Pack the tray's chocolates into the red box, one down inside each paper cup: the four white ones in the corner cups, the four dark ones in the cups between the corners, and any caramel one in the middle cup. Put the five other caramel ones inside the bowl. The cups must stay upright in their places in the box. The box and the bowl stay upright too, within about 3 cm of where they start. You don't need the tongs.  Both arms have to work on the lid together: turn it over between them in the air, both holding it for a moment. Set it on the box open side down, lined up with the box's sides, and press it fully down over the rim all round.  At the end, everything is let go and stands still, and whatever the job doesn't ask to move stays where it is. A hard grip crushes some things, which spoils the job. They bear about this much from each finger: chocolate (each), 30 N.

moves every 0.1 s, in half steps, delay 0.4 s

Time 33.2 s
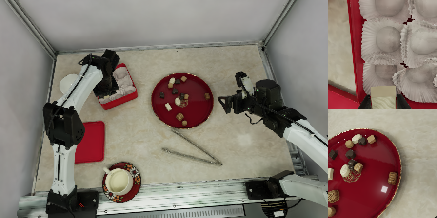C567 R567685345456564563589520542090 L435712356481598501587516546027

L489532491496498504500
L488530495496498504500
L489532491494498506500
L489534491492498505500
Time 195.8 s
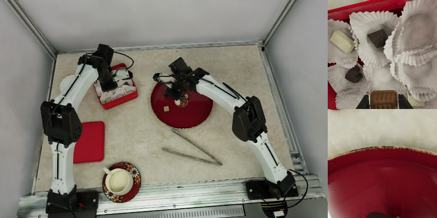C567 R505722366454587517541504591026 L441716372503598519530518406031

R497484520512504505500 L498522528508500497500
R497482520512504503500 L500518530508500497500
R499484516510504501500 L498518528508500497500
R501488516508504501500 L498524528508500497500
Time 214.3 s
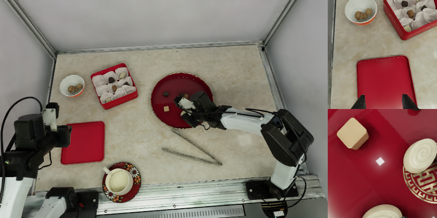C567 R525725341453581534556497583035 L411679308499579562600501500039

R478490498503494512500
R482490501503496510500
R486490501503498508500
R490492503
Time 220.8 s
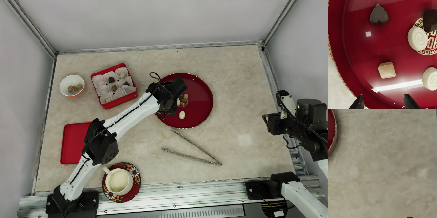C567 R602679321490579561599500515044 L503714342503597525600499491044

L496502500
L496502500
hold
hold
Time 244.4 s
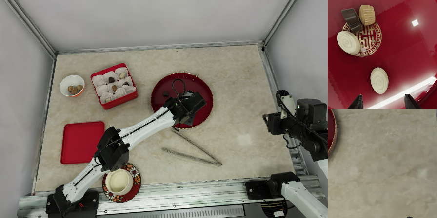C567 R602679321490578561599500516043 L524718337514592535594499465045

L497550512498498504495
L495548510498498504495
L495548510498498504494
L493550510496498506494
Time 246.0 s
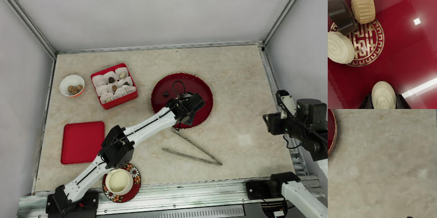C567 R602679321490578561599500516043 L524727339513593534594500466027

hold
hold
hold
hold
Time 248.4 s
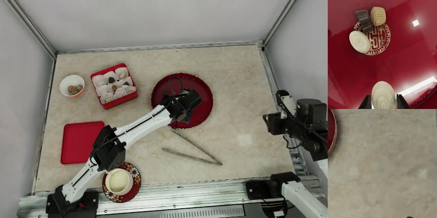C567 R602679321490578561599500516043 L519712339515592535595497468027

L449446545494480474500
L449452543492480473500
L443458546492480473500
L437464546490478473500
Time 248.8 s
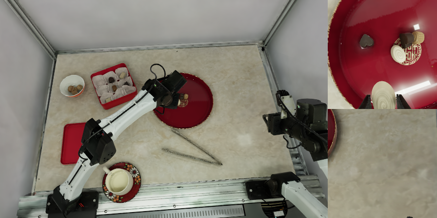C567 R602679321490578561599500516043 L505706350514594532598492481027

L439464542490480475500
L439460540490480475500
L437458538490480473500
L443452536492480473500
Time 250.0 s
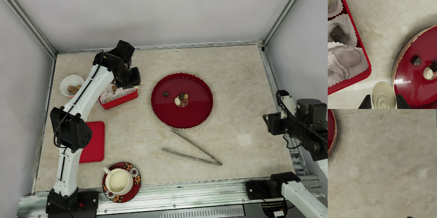C567 R602679321490578561599500516043 L469697366528594521593469517027

L491582515480494503500
L503586514482496503500
L509580511484498501500
L507556509490498499500
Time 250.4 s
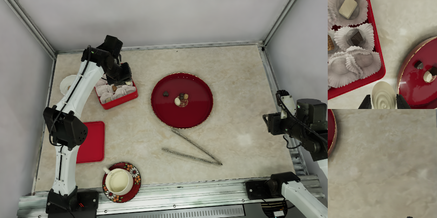C567 R602679321490578561599500516043 L461699367527595517592469525027

L509548511492498499500
L509544513
L511546515496498500500
L509548513
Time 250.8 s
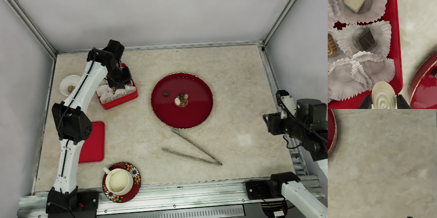C567 R602679321490578561599500516043 L460710367524597507593475528027

L507550513
L507546511
L505540512
L505538512
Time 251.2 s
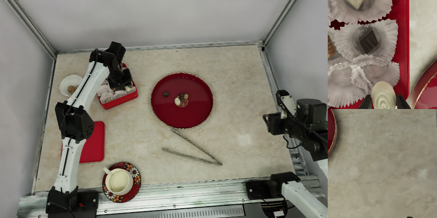C567 R602679321490578561599500516043 L460713367524597505593476529027

L505528518504498496500
L507520521506498496500
L507510521506498496500
L505510518506498496500
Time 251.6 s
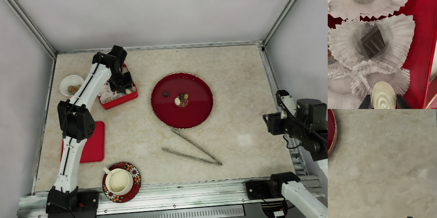C567 R602679321490578561599500516043 L460719366522597501593478530027

L505508518506498496514
L505508516504498496508
L505502518506498496505
L505502518506498496500
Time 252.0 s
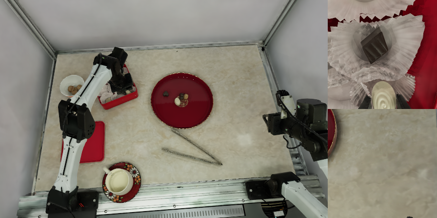C567 R602679321490578561599500516043 L460721366522597502593478530027

L505502518506498496500
L505502514
L503502510
L502502506
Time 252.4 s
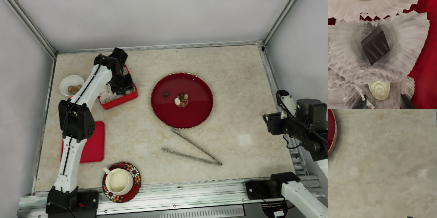C567 R602679321490578561599500516043 L460721367523597502593478530035

L502502502
L502506500
L502506498
L500508498
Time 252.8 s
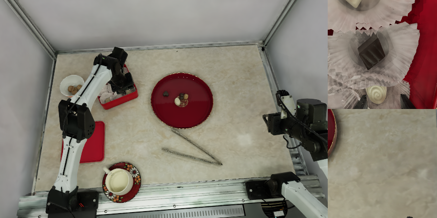C567 R602679321490578561599500516043 L460721368524597505592476529035

L500508498
L500506498
hold
hold
hold
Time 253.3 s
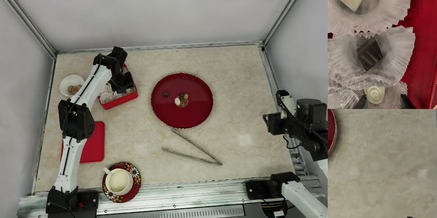C567 R602679321490578561599500516043 L460721369524597505592475530035

hold
L502484498
L504472498
L504444498504500498500
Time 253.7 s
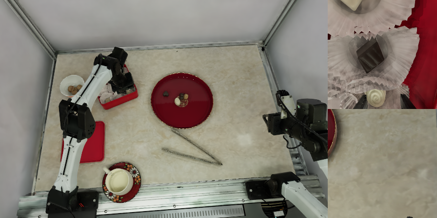C567 R602679321490578561599500516043 L460722369524597505592476530035

L505426492506500496500
L503406486508500497500
L503372488517502493500
L529354492532508494513
L555350492544516497513
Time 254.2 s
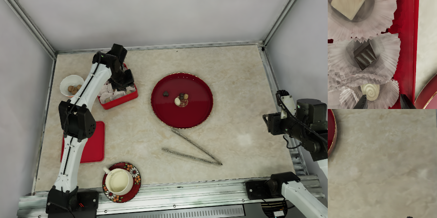C567 R602679321490578561599500516043 L461717370525597507592474529035

L579386489546524505509
L601430491545532515500
L579472495533526516500
L567496495530524524500
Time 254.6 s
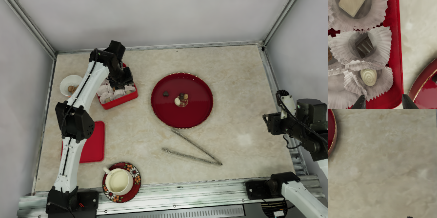C567 R602679321490578561599500516043 L461706369527595513592471527047

L554496498532524528500
L560496502538526535500
L574496499540530537500
L562498496532524528500
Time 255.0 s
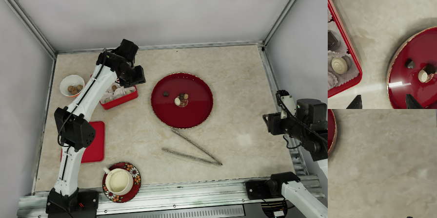C567 R602679321490578561599500516043 L478700365527594522595471509048

L558516498528524526500
L548528505526520524500
L541542509524516524500
L528542506519512521500
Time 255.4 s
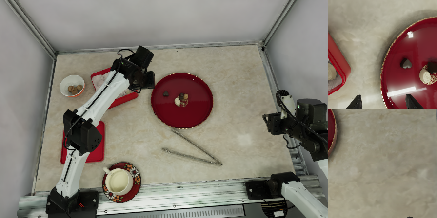C567 R602679321490578561599500516043 L488700363518593532598483493048

L530544500515512517500
L526538498513510515500
L522534502513508511500
L520536503513506511500
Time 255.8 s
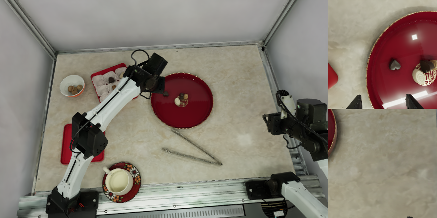C567 R602679321490578561599500516043 L495703363515591539598491484048

L516536499511506511500
L516530501511506511500
L514526501509506509500
L514524501509506509500
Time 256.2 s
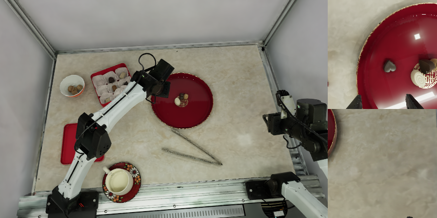C567 R602679321490578561599500516043 L499707362514590540598494479048

L512526499509506511500
L510526499507506511500
L508522499507504511500
L504518498507504509500
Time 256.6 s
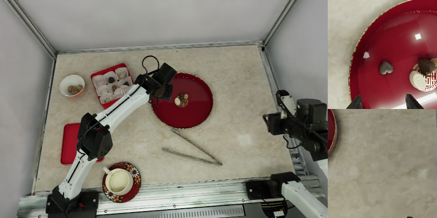C567 R602679321490578561599500516043 L501710362515590542597495477048

L502512500507502509500
L500508502507502509500
L500504502507502509500
L500506500506502506500
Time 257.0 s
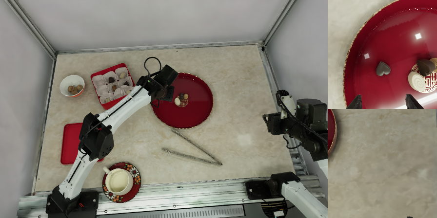C567 R602679321490578561599500516043 L502712361514590542597496476048

L500506500504502504500
L498506500
hold
L500494502
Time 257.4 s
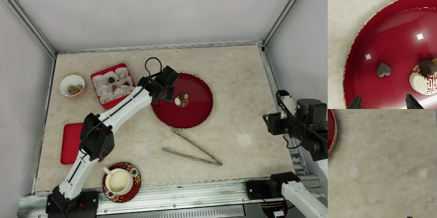C567 R602679321490578561599500516043 L502712362513589544597498475048

L500496500
hold
hold
L500496500
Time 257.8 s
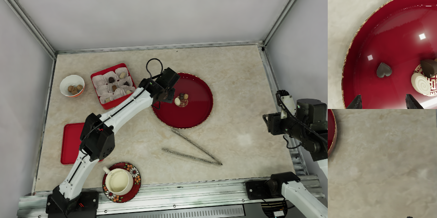C567 R602679321490578561599500516043 L502713362512589545597500475048

L498496500
hold
L500496500
L500496500
L500496500
L500496500
L500496500
L500496498
L500496498
L500496498
L500496498
L503518508
L507534517
L509542519
L513552521
L510556523
L512550525
L512538527
L512528529
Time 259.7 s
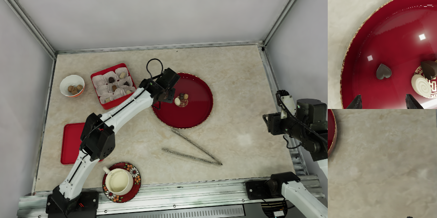C567 R602679321490578561599500516043 L503716362511589544597500475048

L508524527
L506526526
L504528526
L504530524
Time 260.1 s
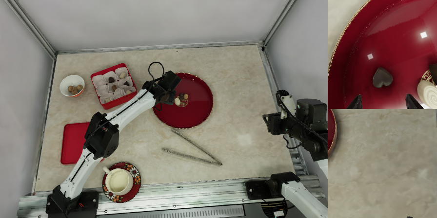C567 R602679321490578561599500516043 L504722363511589543597501475048

L503526520
L503520516
L503514516
L503514516
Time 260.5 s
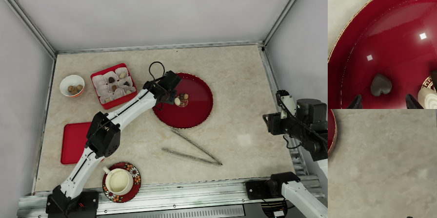C567 R602679321490578561599500516043 L504724365511589544597500475048

L503514516502500498495
L503516516502500498495
L501516512500500500494
L499512508500500500494
L500502504500500500494
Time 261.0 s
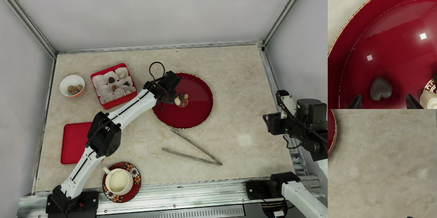C567 R602679321490578561599500516043 L505724365512589544597500475047

L500496500500500500494
L500496498500500500494
L500496498500500500494
L500496498500500500494
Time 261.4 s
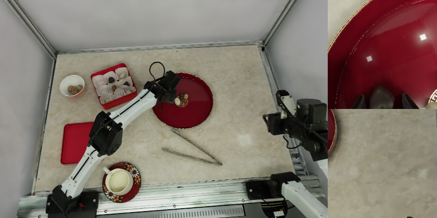C567 R602679321490578561599500516043 L505727367512589544597500475038

L500496498500500500494
L500496498500500500494
L500496498500500500494
L500496498500500500495
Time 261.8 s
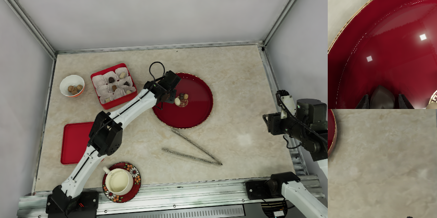C567 R602679321490578561599500516043 L505727367512589544597500475030

L500496498500500500495
L500496498500500500507
hold
hold
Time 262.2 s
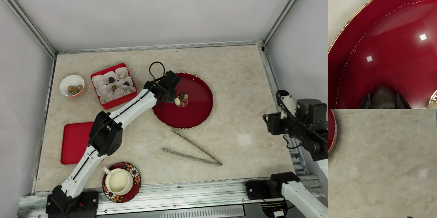C567 R602679321490578561599500516043 L505727367512589544597500475027

hold
hold
hold
hold
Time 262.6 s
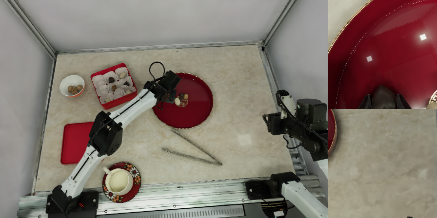C567 R602679321490578561599500516043 L505727367512589544597500475027

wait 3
L498474496
L499450492
L491414491
L484378493502496496500
L466350502507492492500
L449340507507486488500
L423356511503478486500
L401382515497470486500
L391426511491466487500
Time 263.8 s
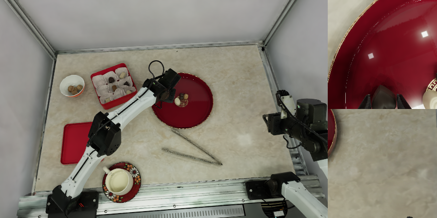C567 R602679321490578561599500516043 L503718365510590543597501475027

L391458505485464487500
L412484496483468489500
L416498490479468489500
L417502488477468488500
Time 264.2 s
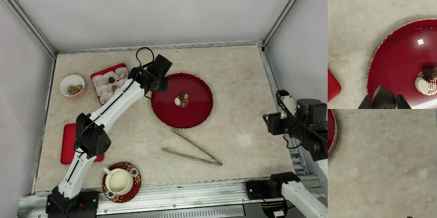C567 R602679321490578561599500516043 L491697368511588546599495485027

L427502485479472489500
L419496484477468488500
L415494482475466488500
L433494481479472489500
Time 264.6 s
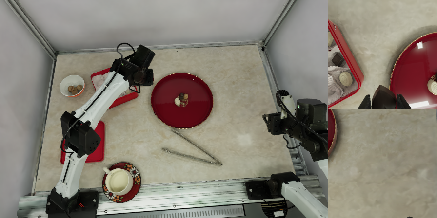C567 R602679321490578561599500516043 L478696368509591540600490501027

L427498481477472490500
L425500481475472490500
L427508477472472494500
L427516479472474498500
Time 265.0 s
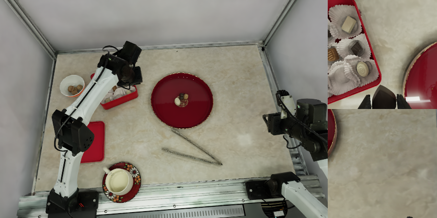C567 R602679321490578561599500516043 L465697367507595531598488517027

L439534480470478502500
L449558478466484504500
L469584482464488506500
L479600481461492507500
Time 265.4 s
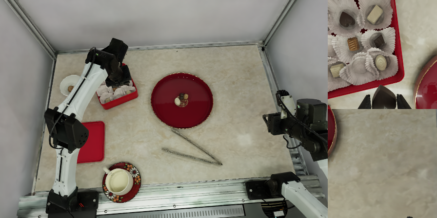C567 R602679321490578561599500516043 L454696365506597522594488531027

L489602483467494508500
L495596484472496506500
L495586486476496504500
L495580488480496505500
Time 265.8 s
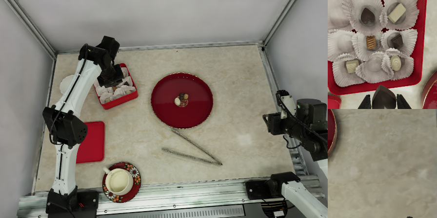C567 R602679321490578561599500516043 L448701365503599511593493537027

L497572492482496503500
L495566492486496503500
L496560494488496501500
L496556494490496501500
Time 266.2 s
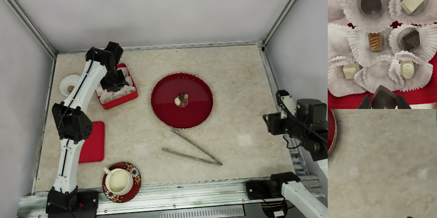C567 R602679321490578561599500516043 L448711363500600502593499538027

L496554494490496501500
L495556492490496501500
L494556494492496501500
L495558492490496501500
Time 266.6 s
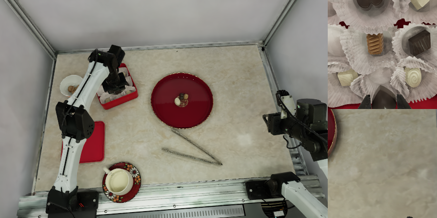C567 R602679321490578561599500516043 L448715363500600500593500538027

L496550494492496501500
L496536498494496500500
L496536496494496502500
L495534492492496501514
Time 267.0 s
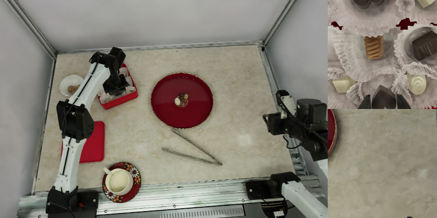C567 R602679321490578561599500516043 L448720363499600498593501538027

L495534490492496501508
L495532490492496501500
L495532490492496501500
L495526490492496501500
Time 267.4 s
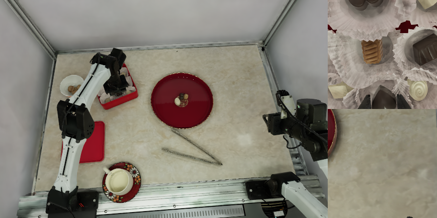C567 R602679321490578561599500516043 L448720364500600500593500538030

L494522494494496502500
L494520494494498502500
L496516496
L496508496
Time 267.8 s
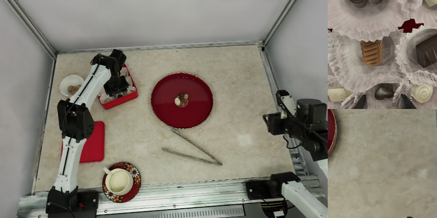C567 R602679321490578561599500516043 L448722363500600499592501538036

hold
L500494500
L500492500
L500494502
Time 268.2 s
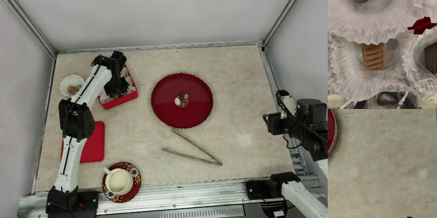C567 R602679321490578561599500516043 L447725363499600496592503539036

L502494502
L502494502
L502494502
L500494502
L502494502
L502494502
L500494502
L500494502
L500494502
L502494502
L500494502
L502494502
L502494502
L500494502
L500496502
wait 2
L500482500
L500468500
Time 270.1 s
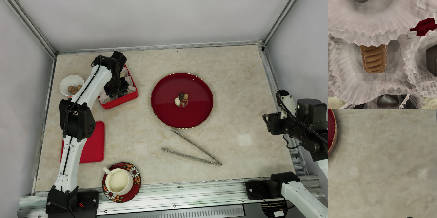C567 R602679321490578561599500516043 L447725363499600496592502539036

L500444500504500498500
L498432496
L497420490508500499500
L497400492514500497500
L497404490518500495500
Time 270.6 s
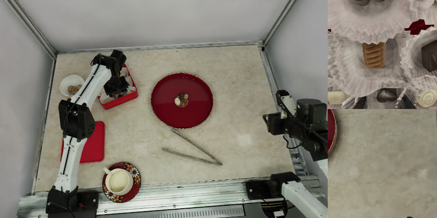C567 R602679321490578561599500516043 L448721364500600499592501539036

L500408494522500494500
L524422496524504494512
L552432508526510494512
L581458512526514496508
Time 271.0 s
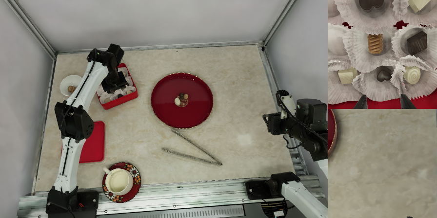C567 R602679321490578561599500516043 L448709363501600504592497539036

L604478507522518500500
L606484505522518502500
L602486507524514504500
L591492512526512506500
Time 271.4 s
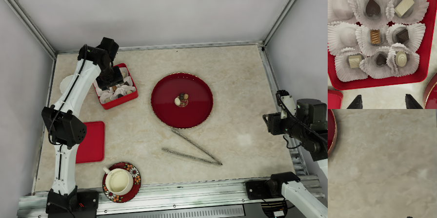C567 R602679321490578561599500516043 L450698362504599513592491537047

L581498516526508506500
L585504514526508506500
L591508512528508506500
L587514512526508506500
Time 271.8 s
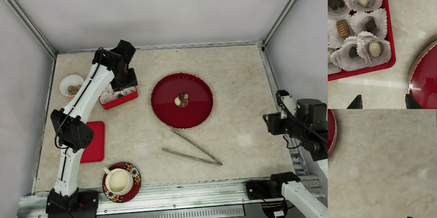C567 R602679321490578561599500516043 L466696360507598519596488526047

L590522508526508506500
L588534504524508506500
L580540503522506505500
L582550498520508505500
